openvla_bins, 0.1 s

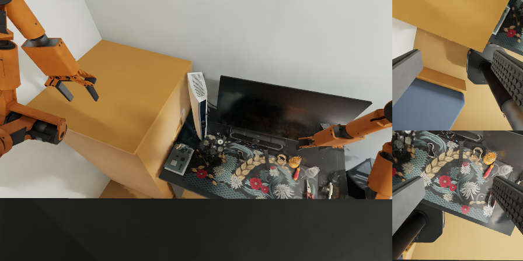R 408 63 680, 1 31 95, 100 1 -1, 71. L -355 -100 592, 2 55 84, 100 0 -2, 73. Base. Camera 1039, -1 -54 -84

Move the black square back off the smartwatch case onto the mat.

128 128 128 128 128 128 251 128 128 128 128 128 128 255 131 128 130
